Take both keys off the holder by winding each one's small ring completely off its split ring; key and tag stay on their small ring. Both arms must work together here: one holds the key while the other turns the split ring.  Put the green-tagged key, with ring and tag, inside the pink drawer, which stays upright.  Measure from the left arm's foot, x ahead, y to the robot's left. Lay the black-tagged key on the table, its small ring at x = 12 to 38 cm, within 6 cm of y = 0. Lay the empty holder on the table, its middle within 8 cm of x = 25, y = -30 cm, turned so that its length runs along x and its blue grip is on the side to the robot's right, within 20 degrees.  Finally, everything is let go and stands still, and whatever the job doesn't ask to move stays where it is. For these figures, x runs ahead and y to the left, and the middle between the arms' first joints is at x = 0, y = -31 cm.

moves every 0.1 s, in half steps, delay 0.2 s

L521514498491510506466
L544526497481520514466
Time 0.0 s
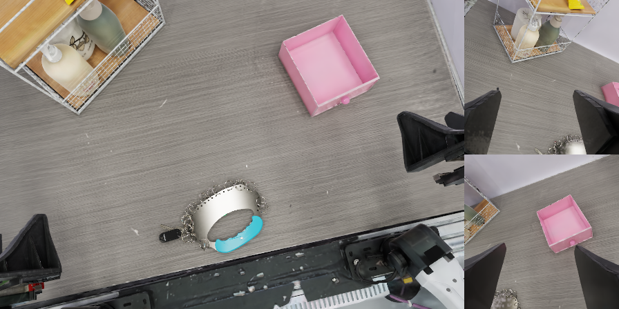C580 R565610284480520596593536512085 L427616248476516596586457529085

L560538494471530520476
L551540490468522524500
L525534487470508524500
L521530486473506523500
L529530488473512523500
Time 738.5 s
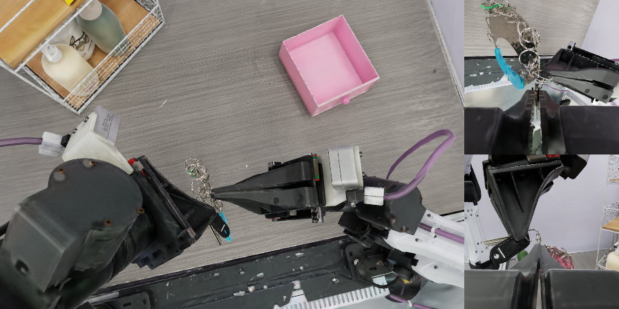C580 R494606257413452498495504600002 L491606253541580544571442539004

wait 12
R500496500 L500504500
R500494500 L500508498
R500494500 L500508498
R500494500 L500508498
R500494500 L500506498
R500494500 L500506498
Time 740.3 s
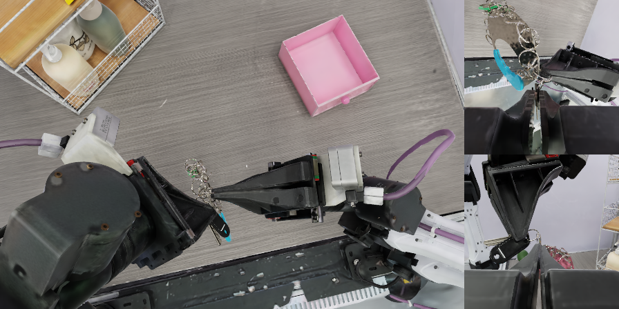C580 R494606257412452498495504600002 L491606253542579545570440539004

R500494500 L500506498
R500494500 L500506498
R500494500 L500506498
R500494500 L500506498
R500492500 L500504498
R500492498 L500504498
R500492498
R502492498
R502492498
R502492498
R502492498
R502492498
R502492498
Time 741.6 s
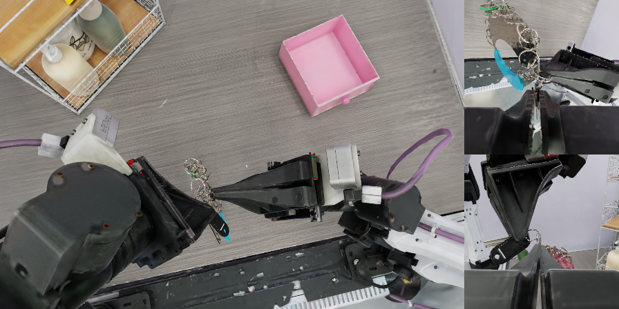C580 R494607257412452498495505600002 L491606253541579545571441539004

R502492498
R502492498
R502492498
R502492498
R502492498
R502492498
R502492498
R502494498
R502494498502500502514
R502494498502500502509
R502494498502500502507
R502494500
R502494502
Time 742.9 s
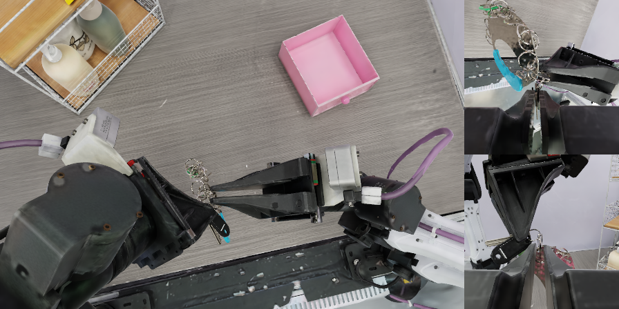C580 R494606257412453497494504600012 L491606253541579545571441539004

R502496502
R502496502
R502496502
R504496503
R506496501
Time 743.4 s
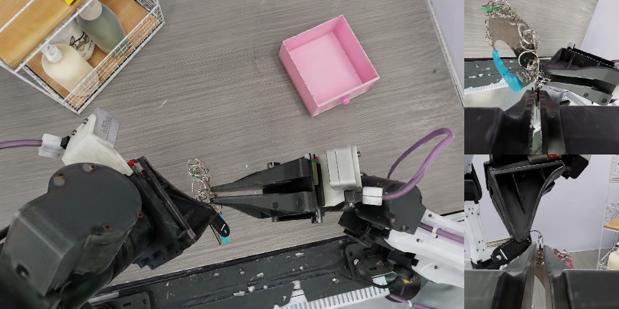C580 R494606257412453497494504600011 L491606253541579545571441539004

R508496502
R507498504
R505502505
R501506504
R500508502
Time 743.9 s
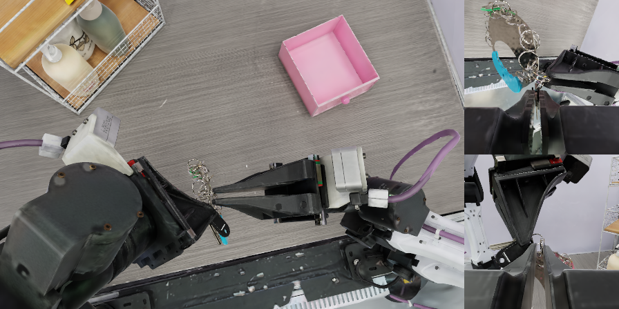C580 R495605256413451496494503600011 L491606253541579545571441539004

R500508502
R502508502
R502508502
R500508502
R500508500
R500508500
R500508500
R500508500
R500508500
R500508500
R500508500
R500506502
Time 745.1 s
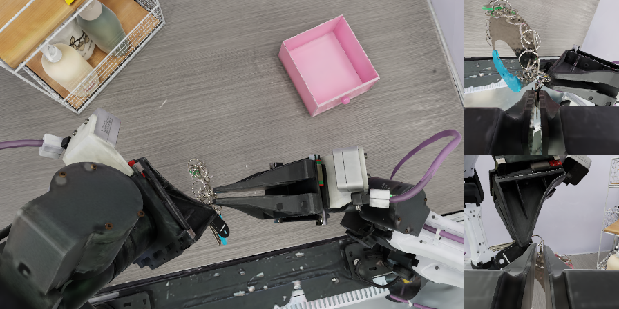C580 R495605256413451497494503600011 L491607253541579545571441539004

R500504500
hold
hold
hold
hold
hold
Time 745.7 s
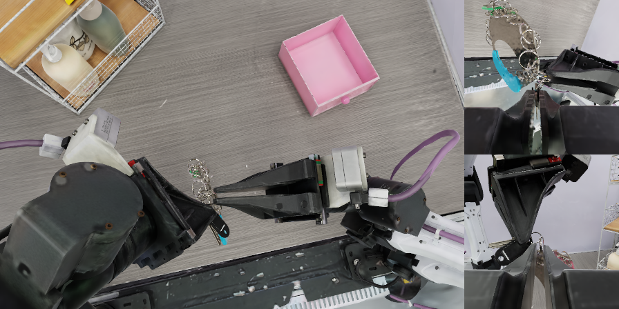C580 R495605256413452497494504600011 L491607253541579545571441539004

R498500502502500490500
R496500501502500482500
R494500501502498470500
R492494498505498464500
R488492499507498457500
R484502501506498450500
R484516501506498442500
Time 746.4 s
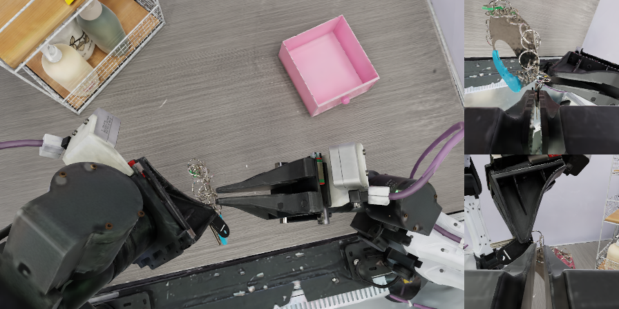C580 R496605256409459497495505600011 L491607253541579545571441539004

R485526503505498438500
R490530500504498433500
R495530497504498433500
R499532496504498431500
R499538496504496431500
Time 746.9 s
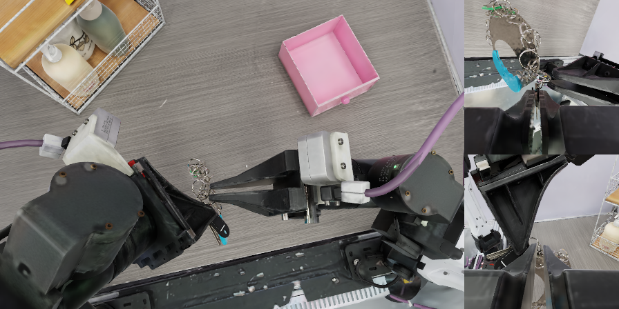C580 R493602257401488496496503600011 L491607253541579545571441539004

R500544492505496429500
R504542491505496429500
R510542490505496429500
R514542491504498431500 L504498503
R519542490504496433500 L503496505
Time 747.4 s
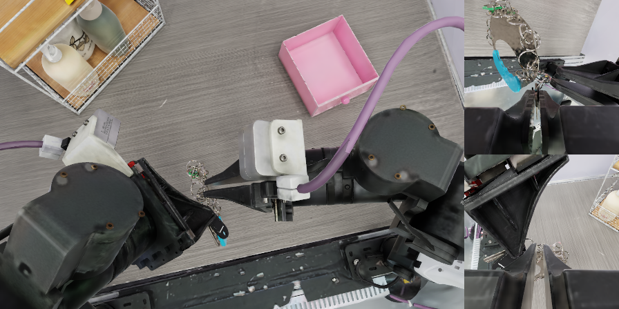C580 R491602258403522496497502600011 L491607252541580544571442540004

R523538487505496436500 L503496505
R525536487505496440500 L503496505
R527536487504496442500 L504496503
R527534487503494446500 L504494503
R527530487503494447500 L504494503
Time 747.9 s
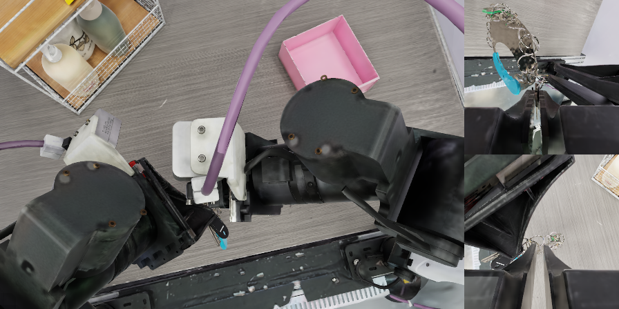C580 R490604259415552498498501600011 L491607252540580544571442540004

R526524485502494462500 L502494502
R524520485501494474500 L502494502
R524516485501494484500 L502494502
R515506485502492490500
R507500485501492496500
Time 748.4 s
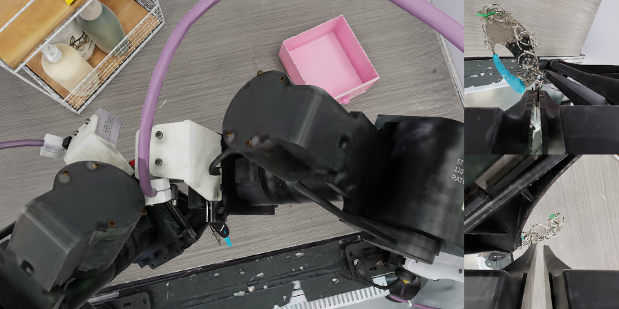C580 R492607259428570499499501600011 L491607253541580545571442539004

R503498486502492498500 L497502495
R501494488502492500500 L497502495
R500494490502494500500 L496502497
R499492494 L496502497
R498494498 L496502497
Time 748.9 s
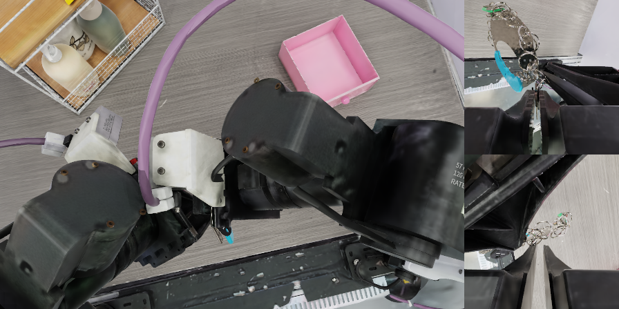C580 R494608258431572498497500600011 L492607253542579545570441539004

L496502497
L496502497
L496502497
L496502497
L496502497
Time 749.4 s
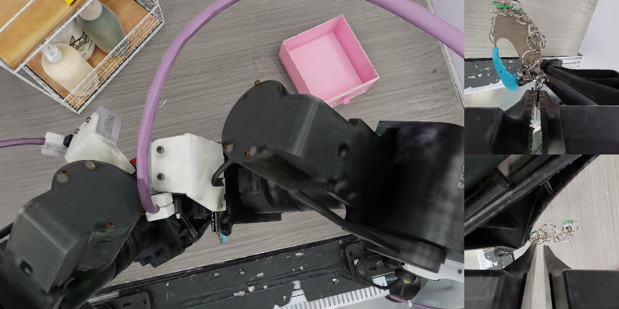C580 R494607257431572497495499600011 L492607253542579545570441539004

L496502497
hold
hold
hold
hold
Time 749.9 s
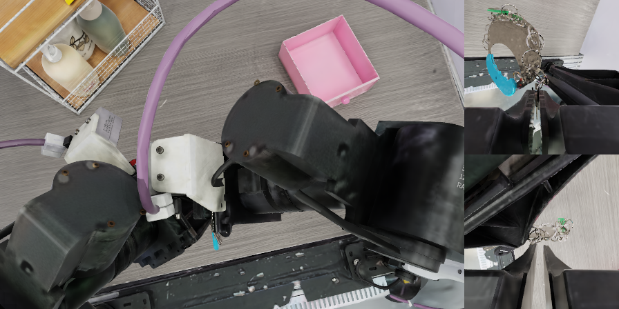C580 R494607257431572497495500600011 L492607253541580544571441539004

hold
hold
hold
hold
hold
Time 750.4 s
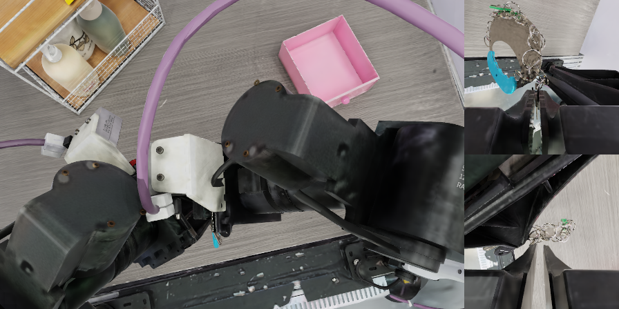C580 R494607257431572497495500600011 L492607253541580544571441539004

hold
hold
hold
hold
hold
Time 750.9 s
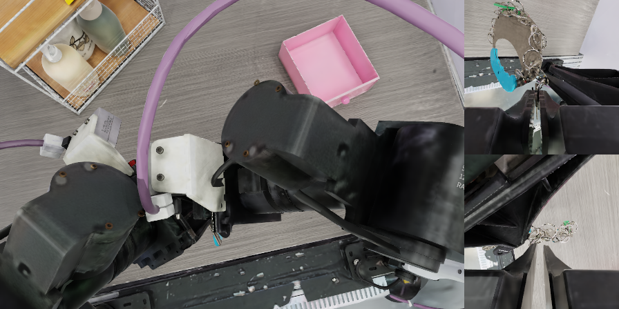C580 R494607257431572497495500600011 L491607253541579545571441539004

hold
hold
hold
hold
hold
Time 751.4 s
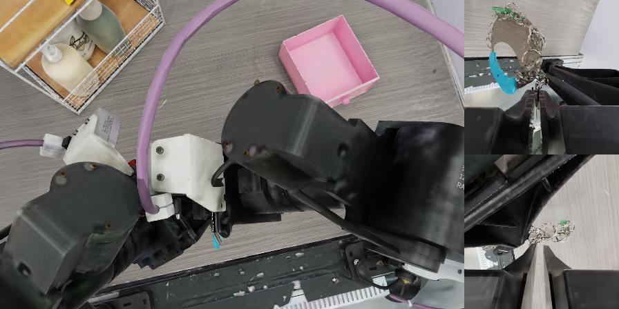C580 R494607257431572497495500600011 L491607253541579545571441539004

hold
hold
hold
hold
hold
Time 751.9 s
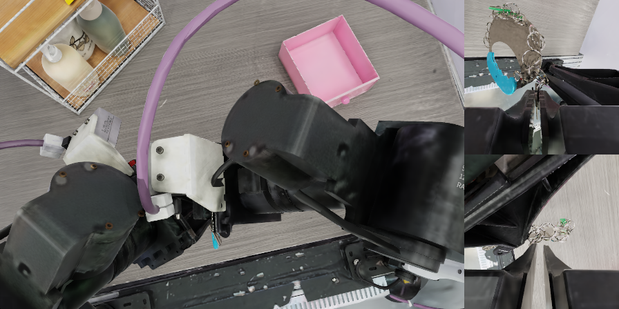C580 R494607257431572497495500600011 L491607253541579545571441539004

hold
hold
hold
hold
hold
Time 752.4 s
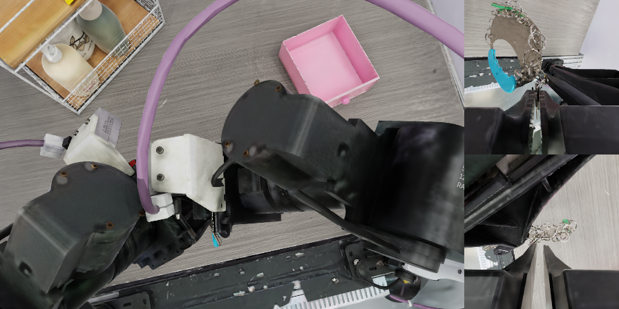C580 R494607257431572497495500600011 L491607253541579544571441539004

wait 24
R506498499
R510496500
R510494500
R513494499
R517492497
R517496495 L502498500496498497497
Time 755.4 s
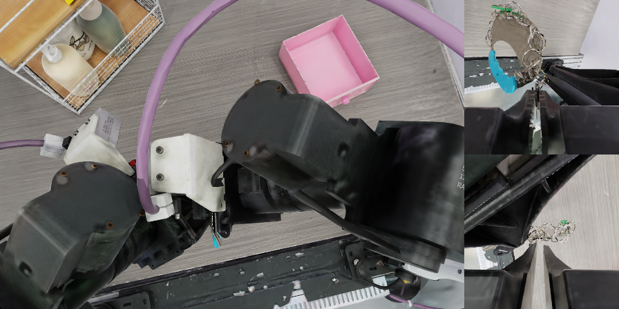C580 R494607257430572497495500600011 L491607253541579544571441539004

R516496493 L502498500491496494497
R514496491 L502496500484494488497
R514496491 L502494498479492485497
R516496491 L504494499473490484497
R516496493 L507496495469490483497
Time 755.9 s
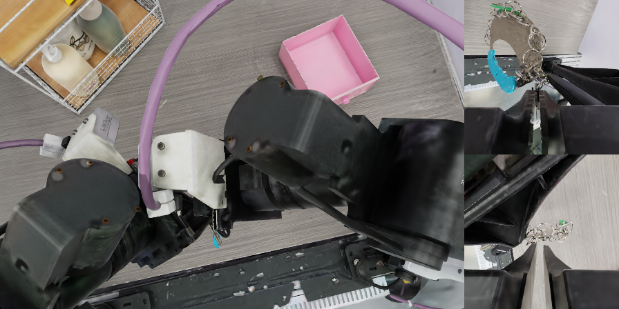C580 R494607258430571498496499600011 L491607253543579543569440542004

R516496493 L509492494467490481497
R514496493 L508490491466490478497
R511494494 L508486489466492478497
R507496495 L508486489468492479497
L509486488471494482497
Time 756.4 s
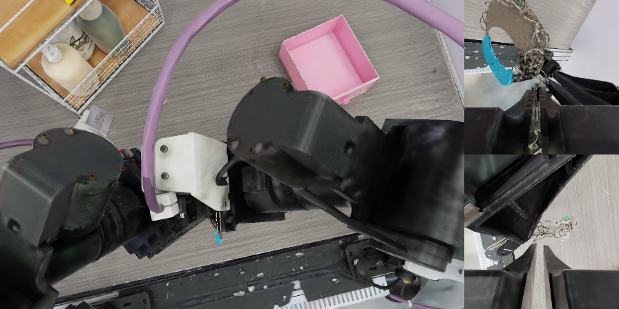C580 R495607257431572497495500600011 L491607254547581534560442555004

L509488488473494484497
L507490487478496487497
L506490489484498490497
L506492489489500494497
L504492491491500496497
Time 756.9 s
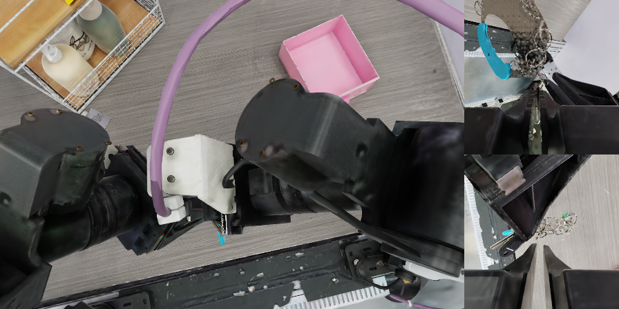C580 R496606257430572497495500600011 L492606254553581527552444565004

L504494491493500496497
L504494491493500496497
L504494493493500496497
L503496496
hold
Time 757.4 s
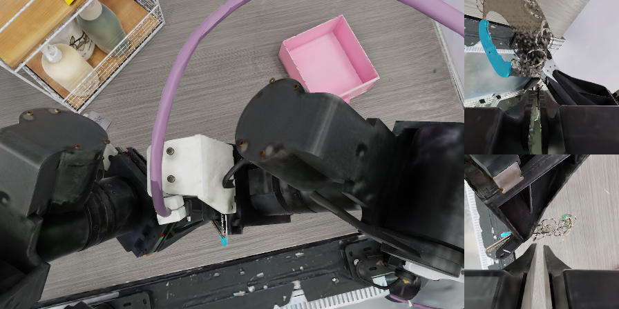C580 R496606257430572497495500600011 L492605253554580525551445566004

hold
hold
hold
hold
hold
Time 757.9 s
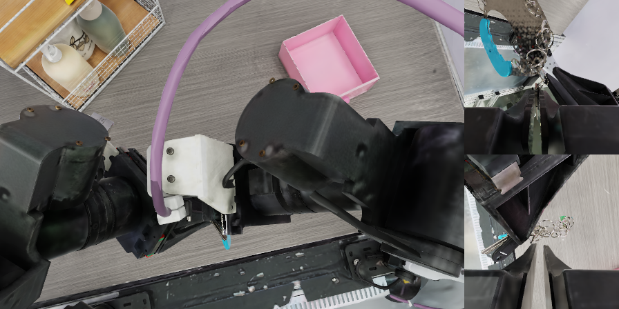C580 R496606257430572497495500600011 L492605253555580523550446568004

hold
hold
hold
hold
hold
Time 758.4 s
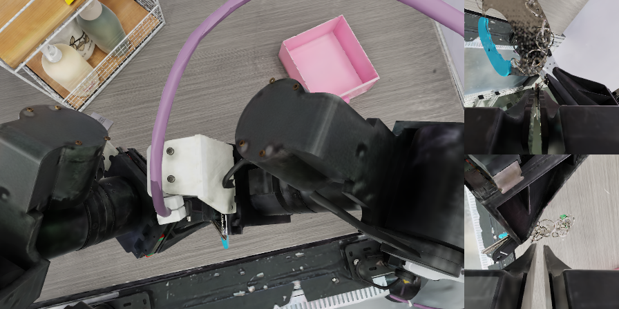C580 R496606257430572497495500600011 L492605253555580523550446568004

hold
hold
hold
hold
hold
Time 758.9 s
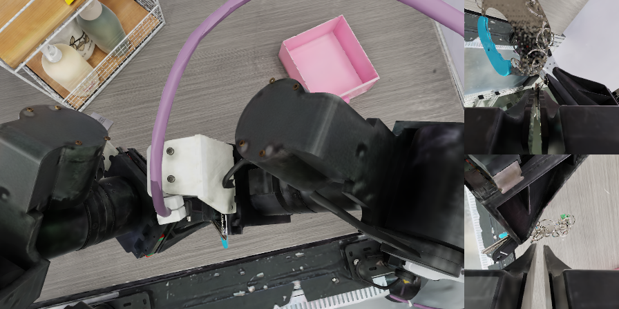C580 R496606257430572497495500600011 L492605253555580523550446568004

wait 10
R502500500498500510500
R507500497498502518500
R509498494497502526500
R511476488498502536500
R505460485499502545500
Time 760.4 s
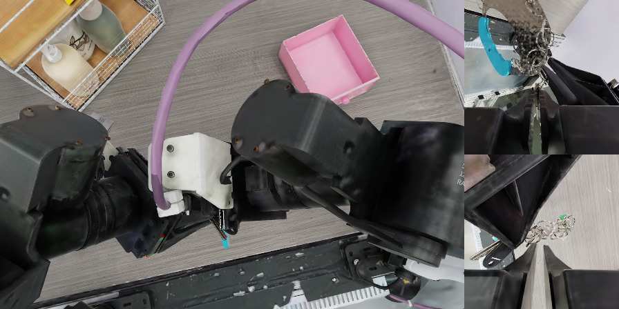C580 R496609257431572496495500600011 L492605253555580523550446568004

R499460485499500545500
R493468486497500542500
R488472487495500542500
R488476487495500542500
R490474488495502542500
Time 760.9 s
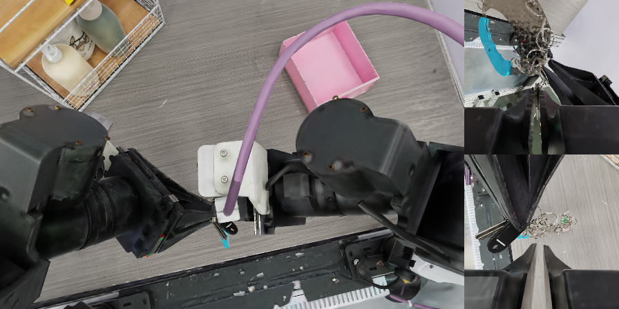C580 R499610256419559498497500600011 L492605253555580523550446568004

R492470488497502544500
R490468488497502544500
R492468490499500535500
R491466492499498526500
R491466494498498518500
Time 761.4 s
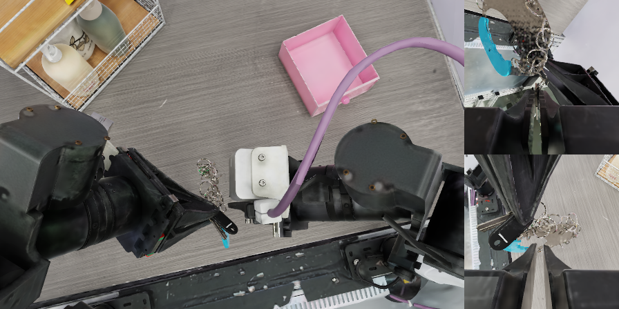C580 R498612255409541499500501600011 L492605253555580523550446567004

R497476495498498512500
R502484492496498507500
R504488493497498505500
R504490493
R503492495
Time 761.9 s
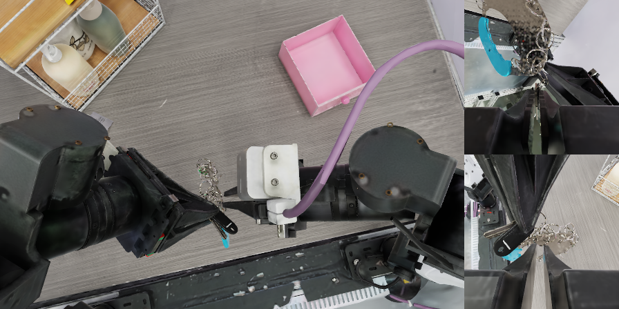C580 R497609255406534499499501600011 L492605253555580523550446567004

R503496496
R500502500
R500504500
hold
hold
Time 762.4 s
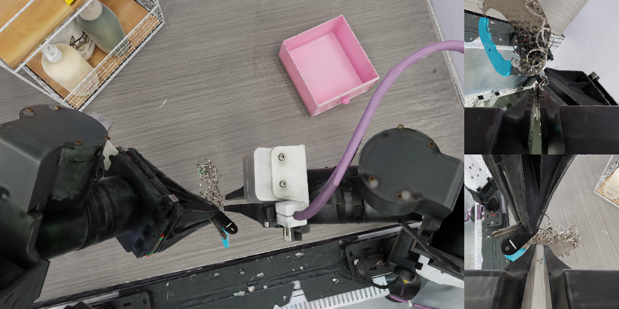C580 R497607254405532498498502600011 L492605253555580523550446567004

hold
R497502504
R495504505
R491504504
R489504506
R485506505
R482508506
R485508505
R489506506
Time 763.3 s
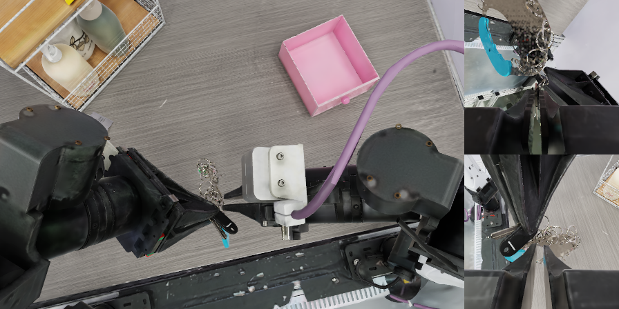C580 R496607254405532498498502600011 L492605253555580523550446567004

R491504504
R493504505
R493506505
R493504503
R496502501
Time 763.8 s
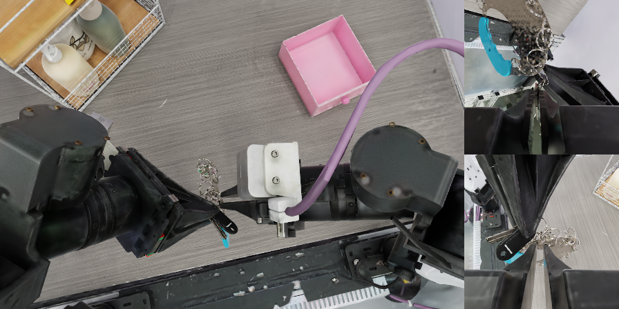C580 R496608255405532498499502600011 L492605253555580523550446567004

hold
hold
R498496498
R498496498
R500496500
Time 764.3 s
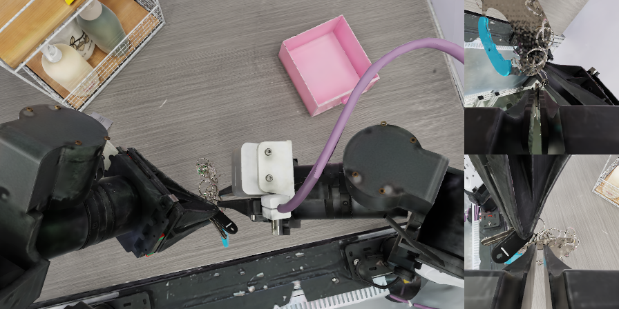C580 R495609255406533499499502600011 L492605253555580524550446567004

hold
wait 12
R498496500
R498496498
R498494498
R498496498
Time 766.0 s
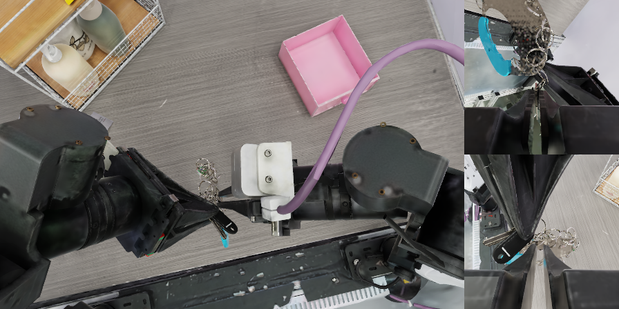C580 R495609255406533498499502600011 L492605253554581523550446568004

R498496498
hold
hold
hold
hold
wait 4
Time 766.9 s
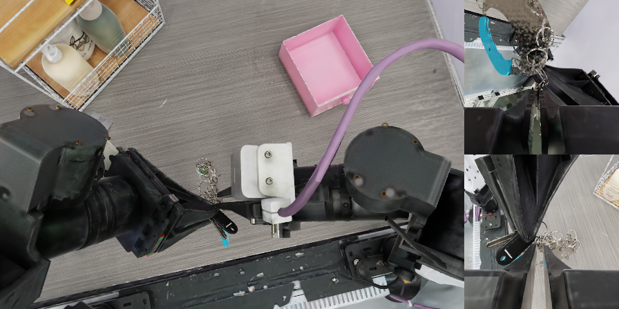C580 R494608255405532498499502600011 L492605253554581523550446568004

hold
hold
hold
R500502498500500500489
R500502498500500500489
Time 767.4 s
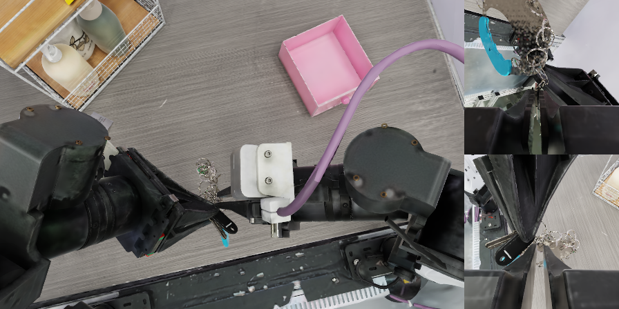C580 R494608255405532499499502600011 L492605253554581523550446568004

R500502498500500500495
hold
hold
hold
hold
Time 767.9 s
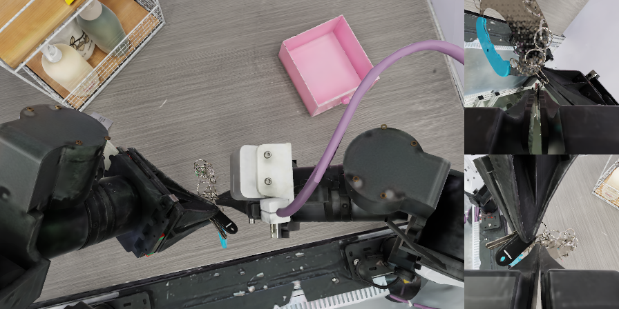C580 R494608255405532499500502600002 L492605253554580523550446568004

hold
hold
hold
hold
hold
